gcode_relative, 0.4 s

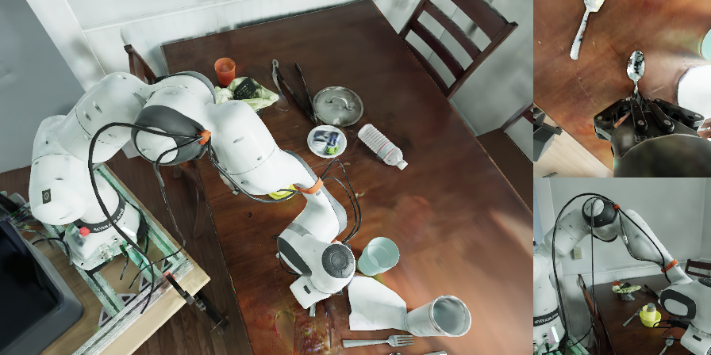R 285 -555 14, 0 0 -100, 58 -82 0, 9. Camera 47 -571 1066, 33 32 -89, 71 -70 2

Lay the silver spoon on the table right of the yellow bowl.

G91 G1 X20.5 Y27.0 Z44.5 A0.1 B0.2 C-4.3 S0.5
